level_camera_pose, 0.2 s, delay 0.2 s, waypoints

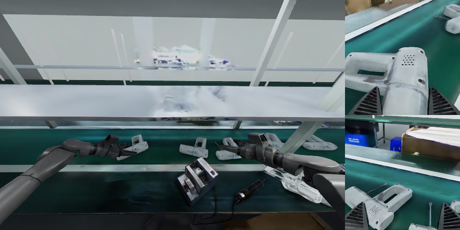R 353 464 439, -30 50 81, 94 0 35, 119. L -292 590 490, 57 63 53, 67 2 -75, 80. Base. Camera 665, 1 51 86, 100 -1 0
R588616360470550581594500535119 L427647373557563553567502425080 B500500500

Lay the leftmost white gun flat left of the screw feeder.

L399648343529564572592502461040
